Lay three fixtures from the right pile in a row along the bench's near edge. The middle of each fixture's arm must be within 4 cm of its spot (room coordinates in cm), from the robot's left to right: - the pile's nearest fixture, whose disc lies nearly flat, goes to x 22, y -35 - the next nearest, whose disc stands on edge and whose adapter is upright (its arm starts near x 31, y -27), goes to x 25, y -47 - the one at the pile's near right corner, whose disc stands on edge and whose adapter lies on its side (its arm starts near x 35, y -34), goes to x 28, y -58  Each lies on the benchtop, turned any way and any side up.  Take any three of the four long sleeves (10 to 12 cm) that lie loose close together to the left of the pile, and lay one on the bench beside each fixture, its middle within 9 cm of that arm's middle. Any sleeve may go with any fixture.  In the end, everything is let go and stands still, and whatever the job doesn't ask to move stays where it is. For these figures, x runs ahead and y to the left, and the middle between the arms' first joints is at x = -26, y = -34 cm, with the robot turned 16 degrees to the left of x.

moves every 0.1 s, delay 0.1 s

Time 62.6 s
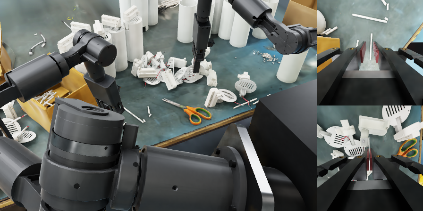C544 R535682488499600503509503400001e591614432 L460693429512598517583500444021e405609348

R507468501
R506473501
R504485501
R501494501
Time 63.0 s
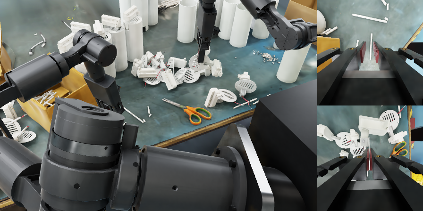C544 R538670488499600504509504400001e591611433 L460693429512598517583500444021e405609348

hold
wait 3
R514500502500497500499
R528500503500494500499
R539494509500482500499
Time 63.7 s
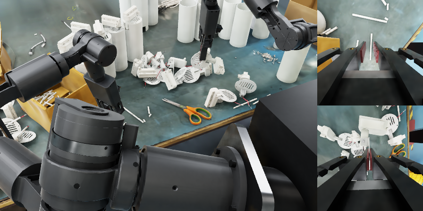C544 R542669488499600504513504401001e593613435 L460693429512598517583500444021e405609348

R544487514500469500499
R543482516501466500499
R538482515501465500499
R536482515500464500499
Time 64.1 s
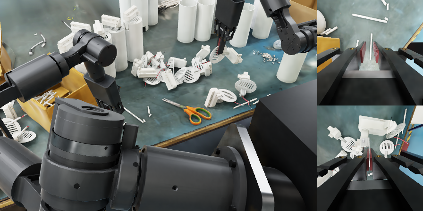C544 R558663493497600503556504417001e602620443 L460693429512598517583500444021e405609348

R537482514500464500499
R538483514501464500499
R539484513501464500499
R540487511500464500499
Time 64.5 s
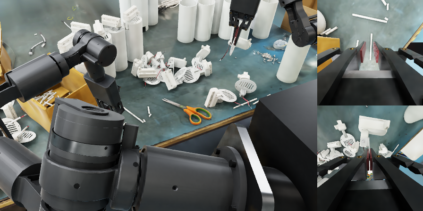C544 R573656498495600501592505460001e615620454 L460693429512598517583500444021e405609348

R541490509500464499499
R543496506500464499499
R543500504500464500499
R542508500500464500499
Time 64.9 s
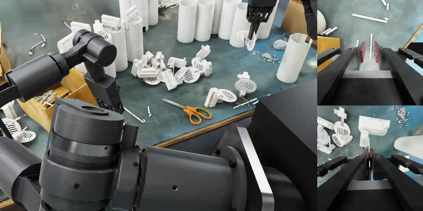C544 R589653501495600499599505515001e630621463 L460693429512598517583500444021e405609348

R540514497501464500499
R537522493501463500499
R533527491500463499499
R528531489500463499499
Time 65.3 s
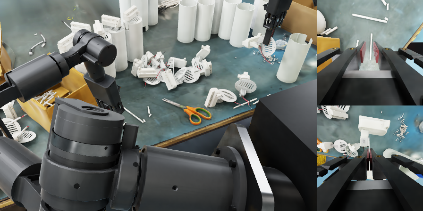C544 R604660498496600497575505566001e648626466 L460693429512598517583500444021e405609348

R525533488500463499499
R521536486500464499499
R518538486500464499499
R514539486500470500499
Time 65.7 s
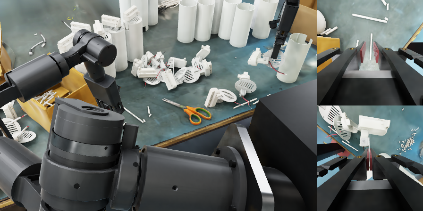C544 R613673494498600496528504596001e664633463 L460693429512598517583500444021e405609348

R512539486499477500499
R509533488499486499499
R506528490500494499499
R503521493
